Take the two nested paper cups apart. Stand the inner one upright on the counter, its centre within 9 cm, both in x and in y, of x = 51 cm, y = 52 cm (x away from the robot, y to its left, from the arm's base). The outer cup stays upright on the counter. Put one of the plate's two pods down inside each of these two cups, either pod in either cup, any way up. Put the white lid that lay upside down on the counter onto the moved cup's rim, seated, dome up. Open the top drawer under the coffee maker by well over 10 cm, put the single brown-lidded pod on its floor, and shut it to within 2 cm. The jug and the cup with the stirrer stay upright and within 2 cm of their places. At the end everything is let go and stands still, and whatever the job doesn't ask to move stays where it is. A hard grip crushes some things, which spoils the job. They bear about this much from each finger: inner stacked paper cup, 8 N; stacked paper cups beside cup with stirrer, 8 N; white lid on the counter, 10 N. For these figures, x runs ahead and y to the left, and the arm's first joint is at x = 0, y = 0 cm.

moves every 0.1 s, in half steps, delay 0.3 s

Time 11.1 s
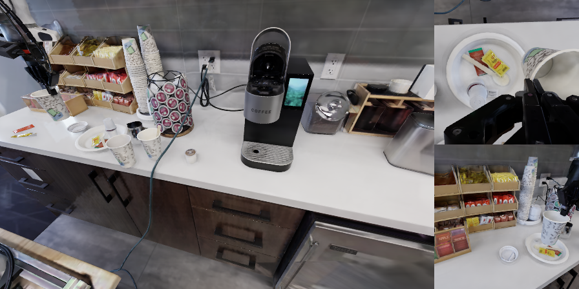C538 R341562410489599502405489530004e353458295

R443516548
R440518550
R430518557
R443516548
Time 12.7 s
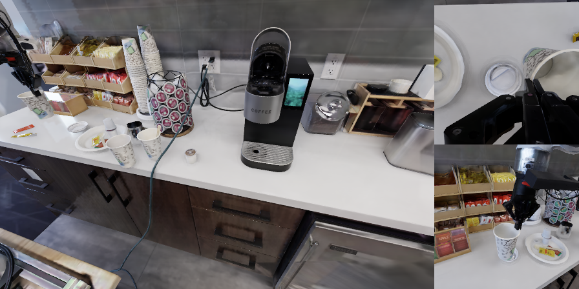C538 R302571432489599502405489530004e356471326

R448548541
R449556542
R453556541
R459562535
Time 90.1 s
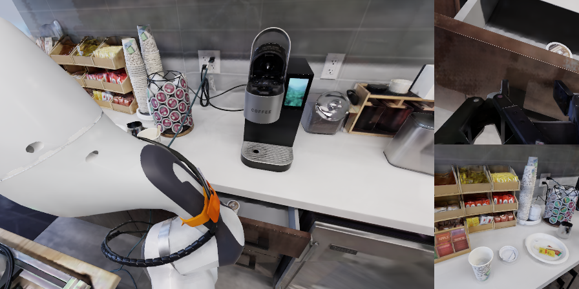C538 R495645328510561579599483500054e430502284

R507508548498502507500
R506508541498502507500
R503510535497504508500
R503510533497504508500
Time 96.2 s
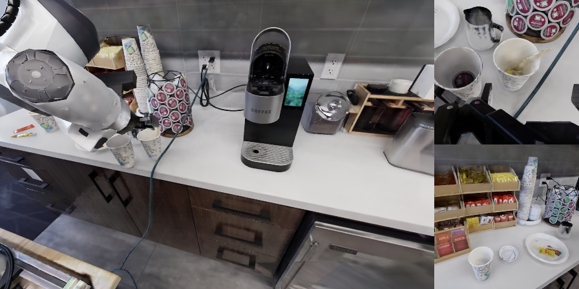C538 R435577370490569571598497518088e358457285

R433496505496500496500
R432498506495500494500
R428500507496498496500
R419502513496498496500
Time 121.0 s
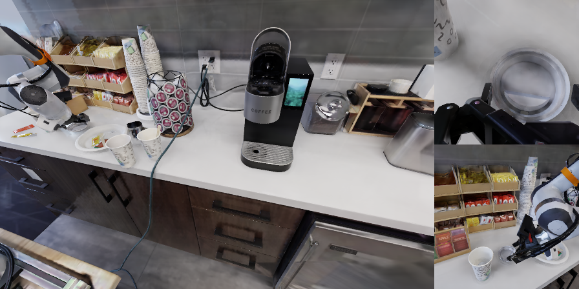C538 R312619446466572560587501549088e348490344

R494518511
R495516510
R500512506
R503506503
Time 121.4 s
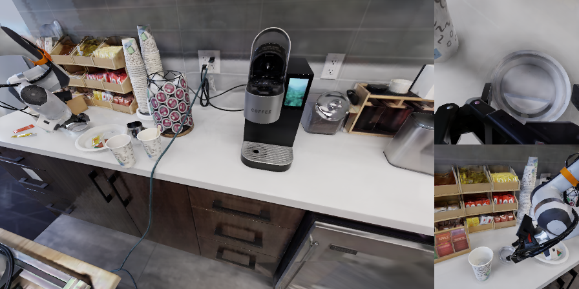C538 R311620447466572560587501548088e348490345

R504502502
R503498500
R503498500
hold
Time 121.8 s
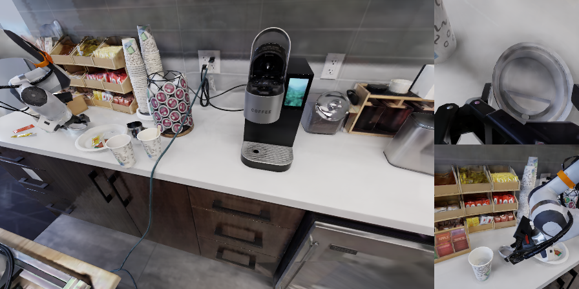C538 R311621448467573560588500548088e347492346

hold
hold
hold
hold
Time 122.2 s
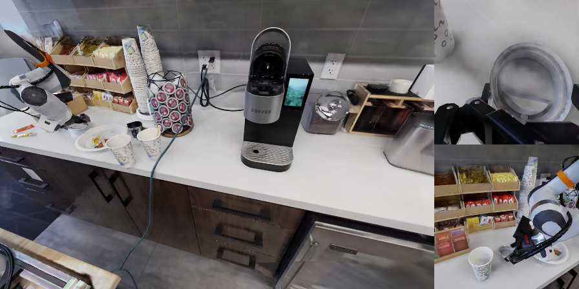C538 R311621448467573560588500548088e347492346

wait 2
R505492490
R508488485
R509486481500504500500
R512486475500510500500
R509492475500520500500
R505498476500526500500
R498498480501518501500
R496496484501508501500e457486477
R500492489e475486482
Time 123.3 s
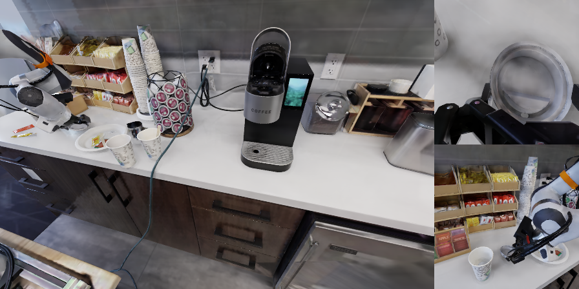C538 R313622447474574562592500539088e344492345

R505492490
R503492492
R503492492
R503492492
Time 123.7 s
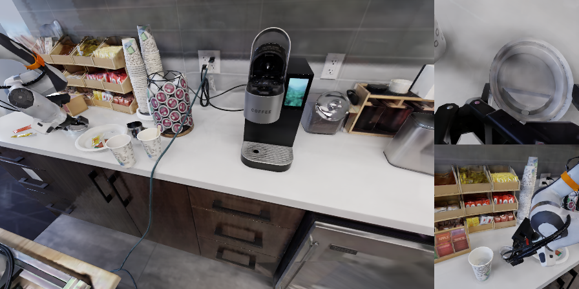C538 R312622446477574563594499535088e338491343

R499492493
R496492496
R496494498
R497498500
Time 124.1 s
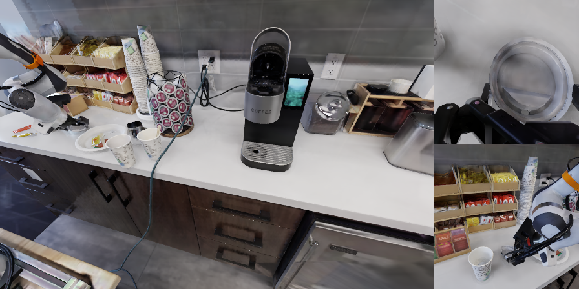C538 R313622445476574563594500535088e338490343

hold
hold
hold
hold
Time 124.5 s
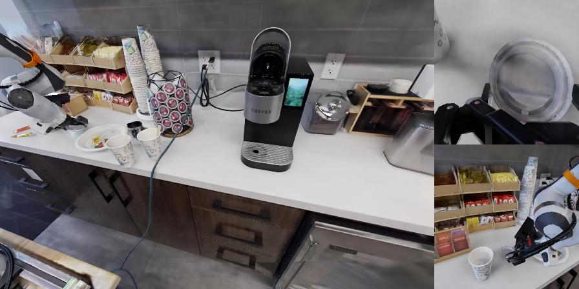C538 R313621445475573563593501536088e338489342

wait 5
R500494503
R500484503
R500472503e488486484
R499460501e485478478
R497462500
R496472493
R503484489
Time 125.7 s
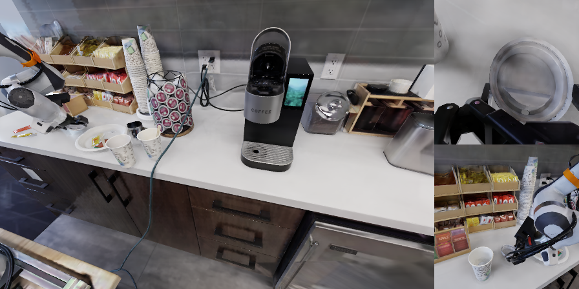C538 R313620445475573564593500536088e337489341

R508492488
R509494489
R507494490
R506492492
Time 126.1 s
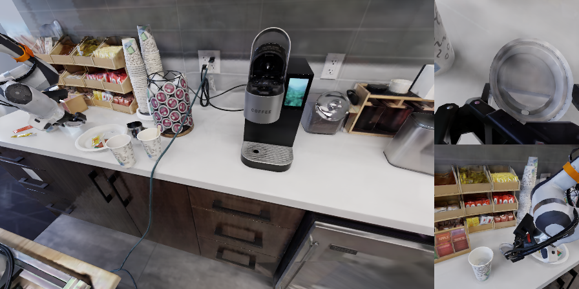C538 R312616446474572564593501536088e336487340

R503494494
R502496496
hold
hold
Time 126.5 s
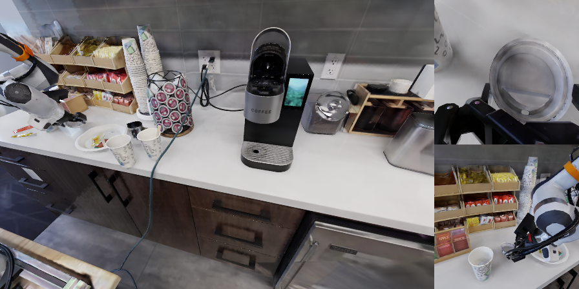C538 R313616445475573564593500536088e336487339

hold
hold
hold
hold
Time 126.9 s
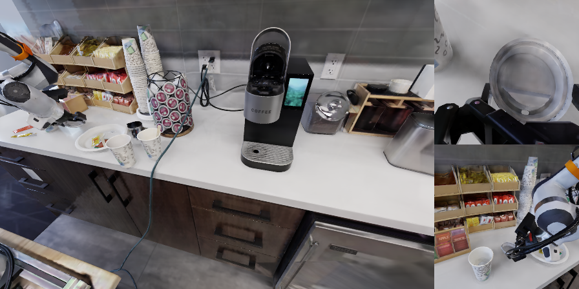C538 R313615445476573563593500536088e336486338

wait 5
R490488490510492505500
R480474478519482512500
R471464466528474515500
R470456457532470517500
R475456455535470517500
R477458458532472514500
R483464464528478512500
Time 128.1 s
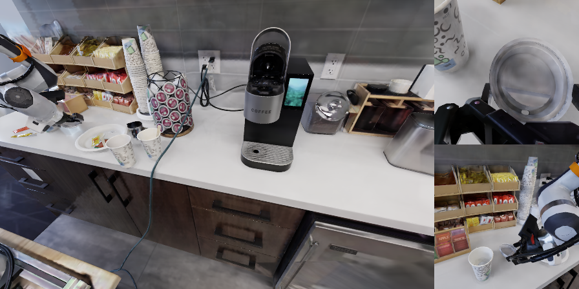C538 R308614442464565567589503545088e337483336

R492472477521486508500
R493474484520488506500
R495476488518488505500
R495478491518488505500
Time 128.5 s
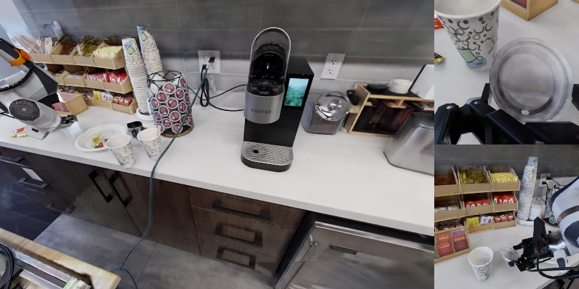C538 R303610436452554569583504555088e340479333

R497480491518490505500
R497480491518490505500
R497480491517490503500
R502480496514494503500
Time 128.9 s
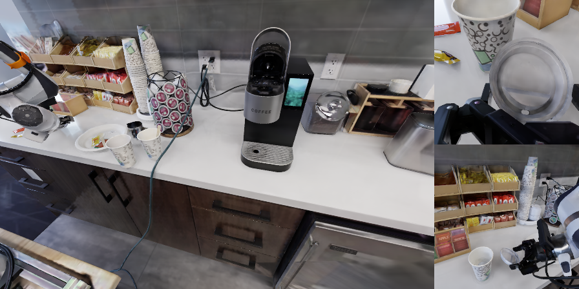C538 R300609434447549569580503560088e340478332

R506482500538476470500
R510482505562458437500
R513484505579446415500
R508486503588440404500
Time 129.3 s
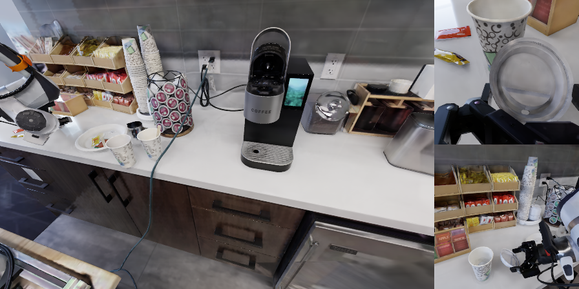C538 R298609433442545568577500564088e340478332

R506488503590438400500
R506490503591436396500
R507490504593436394500
R505492506593436394500
